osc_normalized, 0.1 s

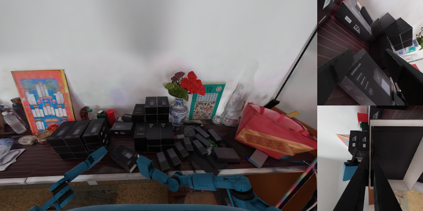R 468 173 95, 53 84 -10, -5 -9 -99, 2. L 535 341 126, 87 -39 -30, -2 -63 78, 54. Base. Camera 55 -2 776, 85 0 -53, 0 -100 0

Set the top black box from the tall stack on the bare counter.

[-0.002, 0.001, -0.004, 0.016, 0.004, 0.007, 0.95, 0.011, -0.016, -0.021, -0.004, 0.001, 0.001, -0.52, 0.000, 0.000, 0.000]
